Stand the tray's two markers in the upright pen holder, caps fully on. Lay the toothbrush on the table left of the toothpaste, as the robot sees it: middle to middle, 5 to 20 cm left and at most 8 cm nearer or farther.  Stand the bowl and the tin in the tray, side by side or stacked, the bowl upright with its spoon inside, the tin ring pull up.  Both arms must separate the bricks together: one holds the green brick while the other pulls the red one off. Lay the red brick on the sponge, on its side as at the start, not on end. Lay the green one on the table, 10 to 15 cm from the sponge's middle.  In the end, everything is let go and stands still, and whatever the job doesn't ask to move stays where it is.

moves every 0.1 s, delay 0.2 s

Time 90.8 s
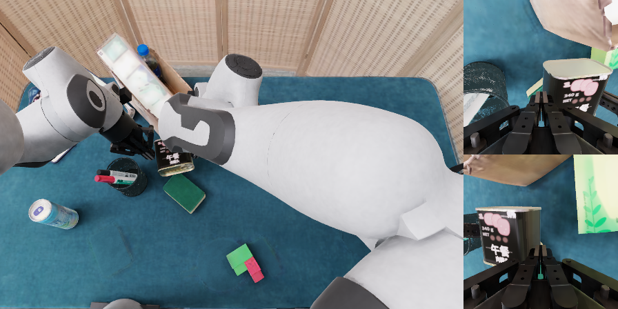C568 R477685319466593487591537521002e541555245 L448685318538590480590468528001e433550240

R512487477504510502499 L552493482499511500499
R514487482504511502499 L554493486499513500499
R515486485504512502499 L555494489499514500499
R516486489504512502499 L556494492499515500499
R517486493505513502499 L557495495499516500499
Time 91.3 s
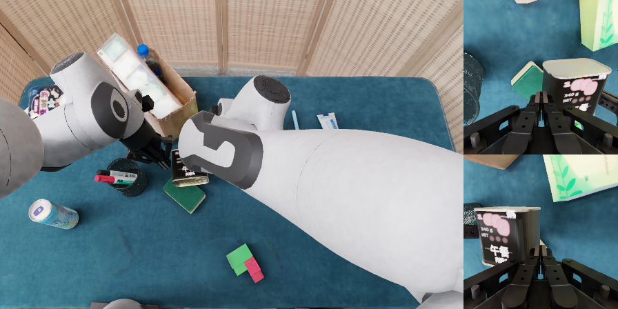C568 R488685310465593490593536510002e545551236 L459684312536590476593468518001e436549238

R517485496505514501499 L558495497498516500499
R518485498505514501499 L559497498497517500499
R518484499505515501499 L559499498496517500499
R518484500505515501499 L560502498495517500499
R518483500505516501499 L560503497494516499499
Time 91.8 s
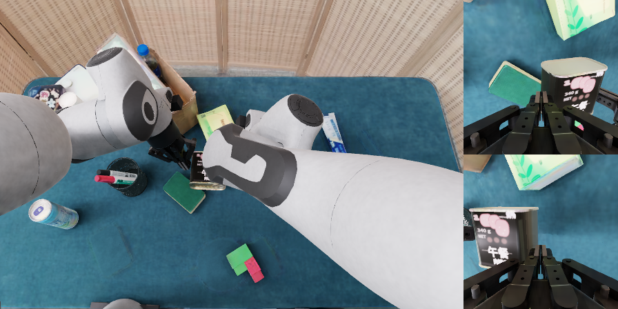C568 R501686306464593495593536496002e550548229 L472682312531591473595469502001e439549238

R519482501505516501499 L560504496494516500499
R519481502505516501499 L560505496494516500499
R519481503505516501499 L560505495494517500499
R519481503505516501499 L560504494494517500499
R520481504505516501499 L560504493494517500499
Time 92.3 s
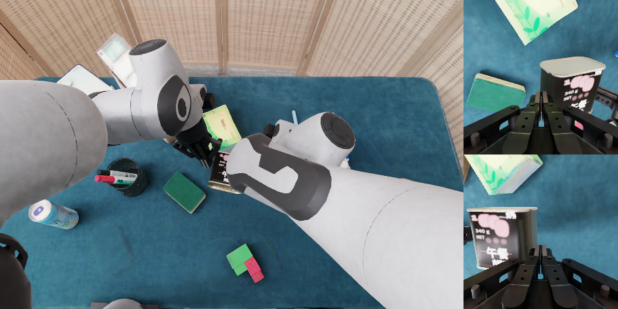C568 R513686302464593502591536480002e553546222 L486682313525592469594469486001e442551242

R519483505505516501499 L560507493494516500499
R519485506505516501499 L559509492494516500499
R514493508505514501499 L553518491494514500499
R509500510505511501499 L548525490494512501499
R501508513505507500499 L538532489494509501499
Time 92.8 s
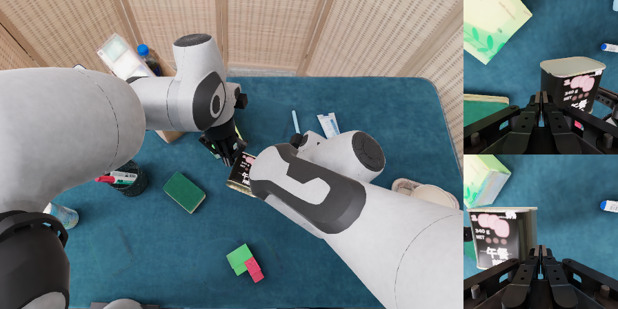C568 R525687299465593508587535465002e556545217 L500683314519592465590470470001e447554249

R495514517505504500499 L531536490494506500499
R490520520504502499499 L526537490495504500499
R488525521503501498499 L523537491496503500499
R487524523502500498499 L522532492497503499499
R487521525 L521527493497504499499
